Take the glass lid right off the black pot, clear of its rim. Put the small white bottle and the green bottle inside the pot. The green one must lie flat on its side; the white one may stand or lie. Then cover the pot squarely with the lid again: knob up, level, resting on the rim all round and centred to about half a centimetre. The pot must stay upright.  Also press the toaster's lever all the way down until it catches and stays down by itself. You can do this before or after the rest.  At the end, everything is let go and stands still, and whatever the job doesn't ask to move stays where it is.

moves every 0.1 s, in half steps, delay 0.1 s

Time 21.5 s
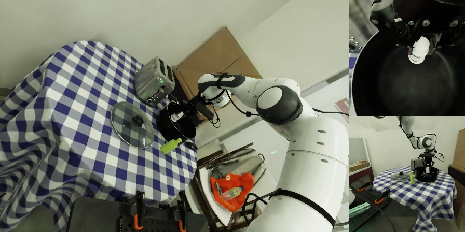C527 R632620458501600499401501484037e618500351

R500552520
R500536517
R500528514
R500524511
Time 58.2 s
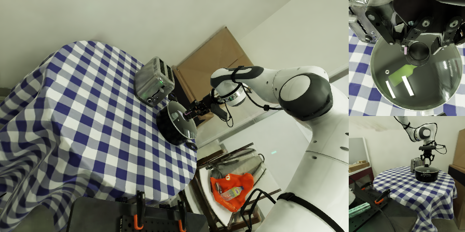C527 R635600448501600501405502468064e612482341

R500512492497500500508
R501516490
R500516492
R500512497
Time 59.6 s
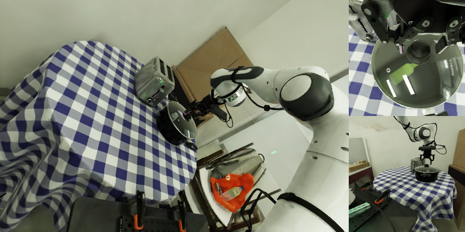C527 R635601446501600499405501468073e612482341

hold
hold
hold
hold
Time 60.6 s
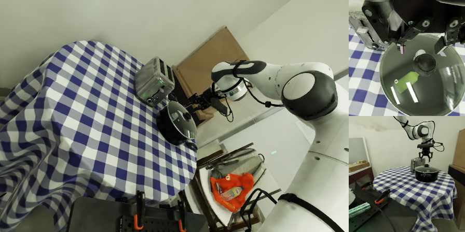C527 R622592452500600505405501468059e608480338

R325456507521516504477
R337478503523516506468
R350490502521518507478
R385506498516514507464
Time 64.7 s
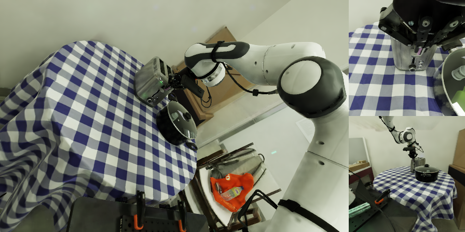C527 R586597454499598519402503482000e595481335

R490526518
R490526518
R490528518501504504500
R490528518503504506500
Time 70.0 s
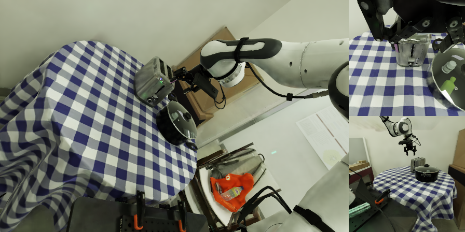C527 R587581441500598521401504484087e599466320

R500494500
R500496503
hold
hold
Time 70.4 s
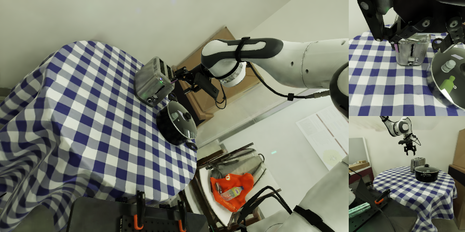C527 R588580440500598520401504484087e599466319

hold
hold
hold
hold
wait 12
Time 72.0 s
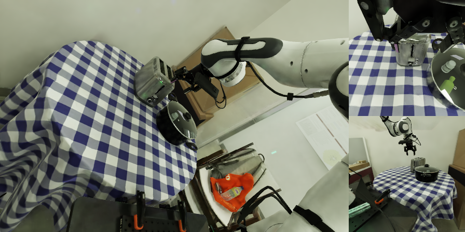C527 R587580441500598520401504484087e599466320

hold
hold
hold
hold
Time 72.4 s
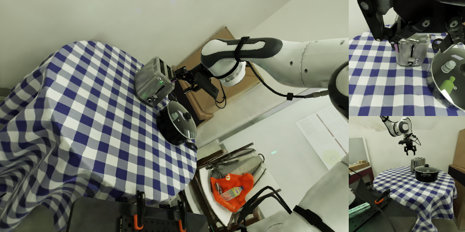C527 R587580441500598520401504484087e599466320

hold
hold
hold
hold
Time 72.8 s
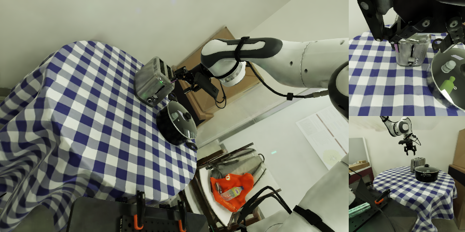C527 R587580441500598520401504484087e599466320

hold
hold
hold
hold
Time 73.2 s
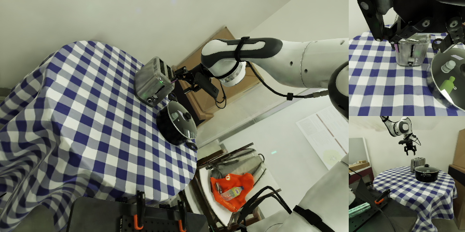C527 R588580441501598520401504484087e599466320

done
